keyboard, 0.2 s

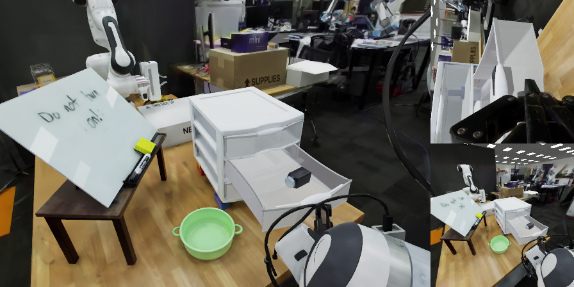R 223 417 397, 32 24 91, 7 96 -28, 0. Camera 594, -2 49 87, 100 4 0

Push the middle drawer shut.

> a17 w43 i2 j2
